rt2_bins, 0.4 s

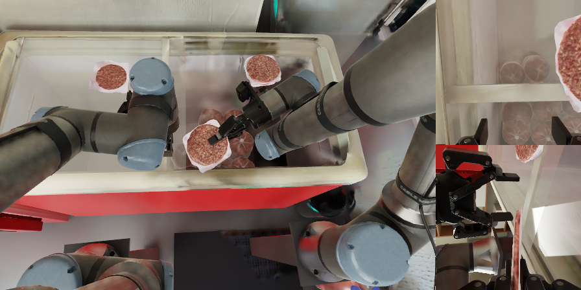R 317 -21 56, -39 87 -29, 12 -27 -96, 11. L 342 105 25, 1 0 -100, 100 -5 1, 70. Camera 56 41 722, 35 -10 -93, -10 -99 7

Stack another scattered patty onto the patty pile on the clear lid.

0 128 128 128 128 128 128 222 128 128 127 128 128 128 51
